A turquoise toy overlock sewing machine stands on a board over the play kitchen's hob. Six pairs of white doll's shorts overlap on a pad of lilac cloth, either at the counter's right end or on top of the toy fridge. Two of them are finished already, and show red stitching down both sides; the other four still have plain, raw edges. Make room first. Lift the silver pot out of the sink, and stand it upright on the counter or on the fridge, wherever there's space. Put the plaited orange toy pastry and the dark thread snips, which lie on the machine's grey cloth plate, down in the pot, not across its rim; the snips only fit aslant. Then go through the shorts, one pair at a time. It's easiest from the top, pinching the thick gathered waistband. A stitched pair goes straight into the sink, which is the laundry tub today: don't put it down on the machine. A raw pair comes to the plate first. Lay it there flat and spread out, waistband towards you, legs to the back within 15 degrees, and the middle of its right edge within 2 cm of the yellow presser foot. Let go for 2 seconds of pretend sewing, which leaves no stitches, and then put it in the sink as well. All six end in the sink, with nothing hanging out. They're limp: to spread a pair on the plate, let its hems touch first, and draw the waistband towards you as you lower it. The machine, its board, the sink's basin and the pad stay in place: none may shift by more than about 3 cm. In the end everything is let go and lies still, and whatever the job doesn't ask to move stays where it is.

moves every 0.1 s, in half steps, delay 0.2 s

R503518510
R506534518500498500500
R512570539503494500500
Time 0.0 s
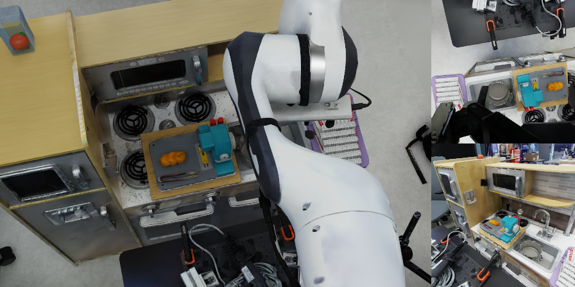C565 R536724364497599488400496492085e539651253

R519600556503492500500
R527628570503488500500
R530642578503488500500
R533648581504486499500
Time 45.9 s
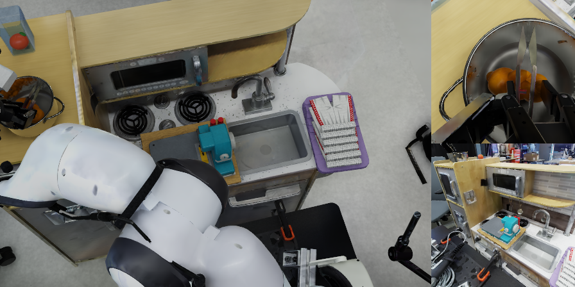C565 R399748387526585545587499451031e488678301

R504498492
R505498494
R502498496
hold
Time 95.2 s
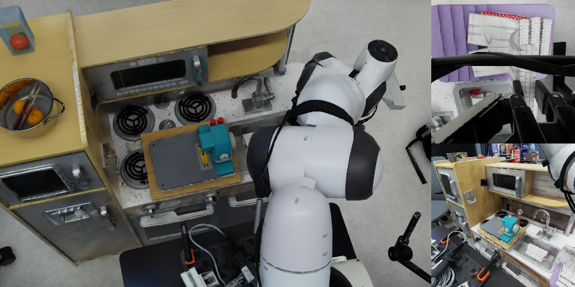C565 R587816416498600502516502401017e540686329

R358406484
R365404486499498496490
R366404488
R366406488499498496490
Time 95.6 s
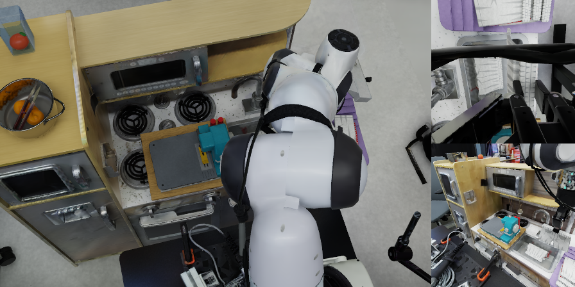C565 R562806414498600501519502402017e531675320

R367416485
R367426482502500496490
R372442478
R376452475502500496490
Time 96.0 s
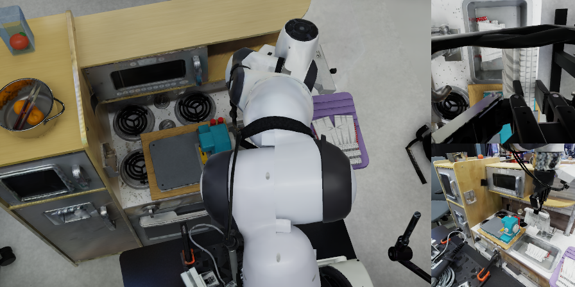C565 R538795412497600501521502402017e524668311

R377462472
R375468473504500495490
R372474475504500495490
R372476478506500495490
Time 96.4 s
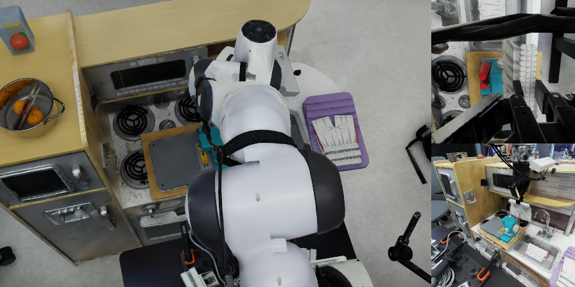C565 R516792406497600500523501403017e520665305

R370476482506500495490
R371476484508500497490
R371476487508500497490
R369476488509500495490
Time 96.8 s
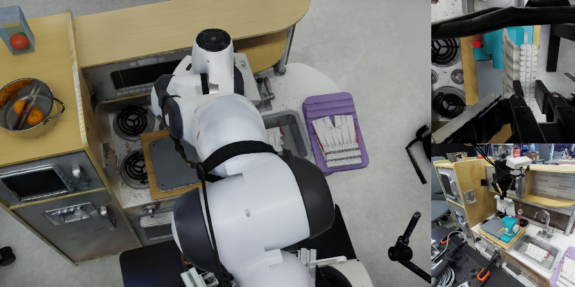C565 R494791399498600499525500403017e515663301

R376492497509498495490
R381504506512498496490
R426540535518498496490
R469574562520498497490
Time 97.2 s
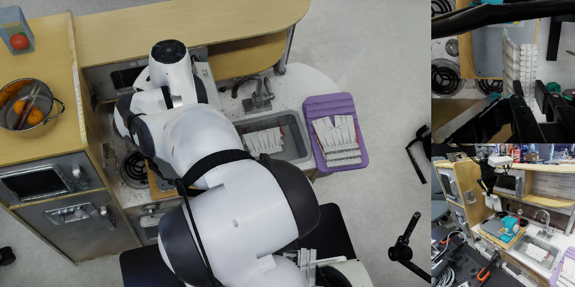C565 R473791393497600500527501404017e510664299

R506602579523498497490
R524616586522496498490
R526620586521494501490
R525616584520492502490
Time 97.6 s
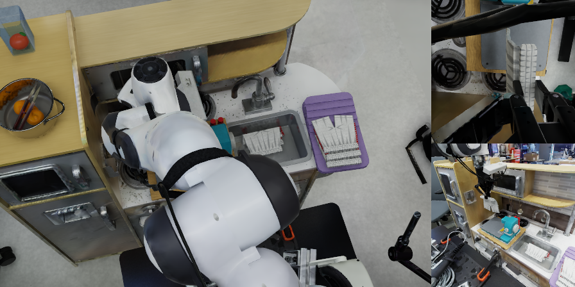C565 R470804397498600509529509405017e505669303

R522600554511494501490
R518586526500496500490
R512568499490498500490
R508556484486498501490
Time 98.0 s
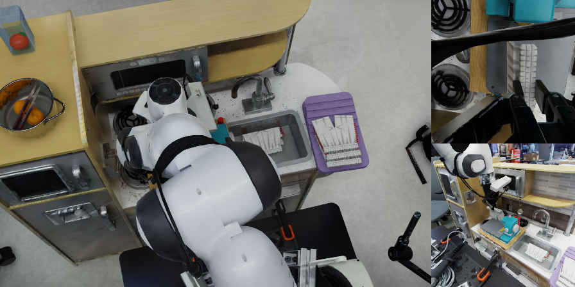C565 R476821400499599513532513406017e501676311

R510552477482500499490
R514554469479500499490
R514552472484500499490
R511552479491500502490
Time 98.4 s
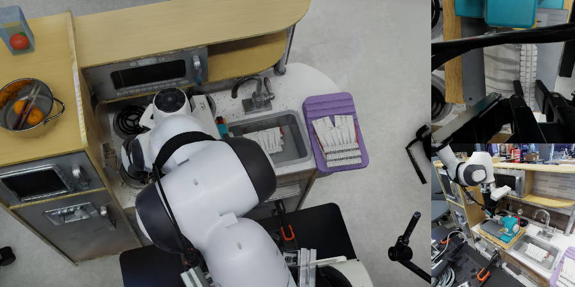C565 R479830393501600504532504405017e500680315

R509550485
R508550491
R504548502
R502544509
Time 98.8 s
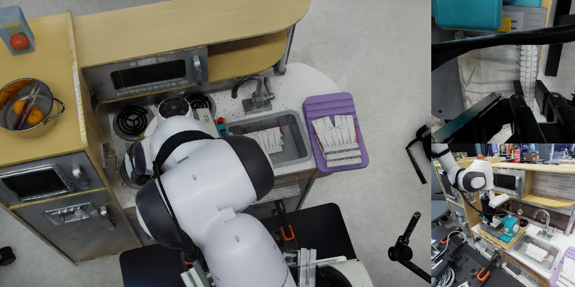C565 R481838385501600498532498405017e500683317

R498538517
R494534525
R492524529
R492514532
